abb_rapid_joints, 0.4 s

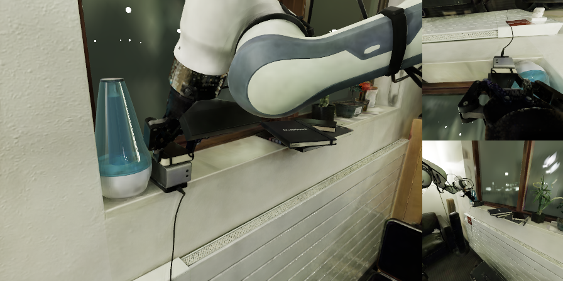R joints 27 45 7 -62 -29 129 51, 768 391 75, 49 -5 -87, 10 100 -1, 69. Camera 317 683 278, 72 -62 -31, -65 -76 0
MoveAbsJ [26.7,45.0,6.7,-61.8,-28.7,128.8,51.5], vmax, fine, tool0;
g_MoveTo 68.8;

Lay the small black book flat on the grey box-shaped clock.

MoveAbsJ [26.7,45.0,6.7,-62.0,-28.8,129.0,51.6], vmax, fine, tool0;
g_MoveTo 80.4;
